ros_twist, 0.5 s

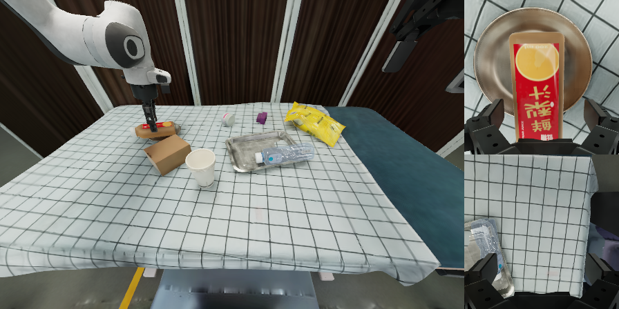R 323 -243 301, -2 0 -100, -100 -1 2, 85. L 597 319 61, -6 11 -99, -91 -40 1, 79. Camera 105 -11 357, 74 4 -67, 4 -100 -2

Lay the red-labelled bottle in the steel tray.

right_twist: {linear: {x: 0.000, y: 0.000, z: 0.000}, angular: {x: 0.00, y: 0.00, z: 0.00}}
right_gripper: {position: 0.085}
left_twist: {linear: {x: -0.001, y: 0.001, z: -0.012}, angular: {x: 0.00, y: 0.00, z: 0.00}}
left_gripper: {position: 0.075}
